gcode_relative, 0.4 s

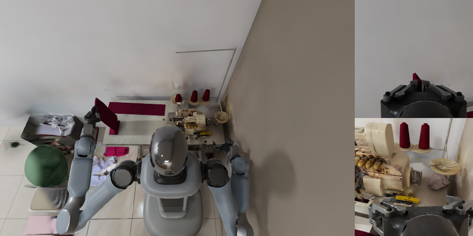R 304 -345 180, 80 18 -57, 24 -97 3, 103. L 444 484 416, 98 8 -17, 1 -93 -36, 10. Camera -178 -21 1378, 48 -2 -88, -1 -100 1

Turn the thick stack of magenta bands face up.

T2 G91 G1 X-5.3 Y74.9 Z57.2 A1.7 B-0.2 C0.1 S0.0
